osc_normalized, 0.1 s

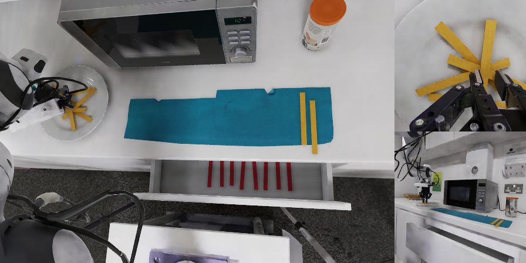R 506 355 38, -1 4 -100, -39 92 5, 24. Camera 293 -198 714, 20 21 -96, 5 -98 -20

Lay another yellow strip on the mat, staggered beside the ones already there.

[0.000, 0.000, 0.000, 0.000, -0.003, -0.002, 0.45]
